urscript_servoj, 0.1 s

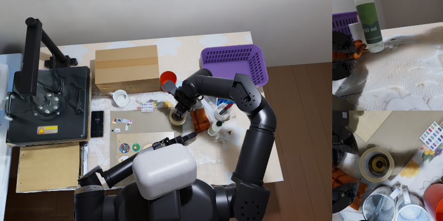R joints -108 -23 129 -90 -135 52 -24, 411 -123 116, -1 0 -100, 64 -77 0, 55. L joints -15 23 -65 -94 -81 -5 -14, 316 -186 33, 36 -82 -44, -1 47 -88, 9. Camera 77 -13 1296, 29 -2 -96, -9 -100 -1
servoj([-1.8934, -0.3981, 2.2563, -1.5634, -2.3589, 0.9139, -0.4154]) # right
rq_move(102) # right
servoj([-0.2683, 0.3987, -1.1372, -1.6320, -1.4177, -0.0915, -0.2413]) # left
rq_move(229) # left

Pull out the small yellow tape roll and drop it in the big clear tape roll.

servoj([-2.0031, -0.5065, 2.2542, -1.6577, -2.3624, 0.9794, -0.4158]) # right
rq_move(89) # right
rq_move(255) # left
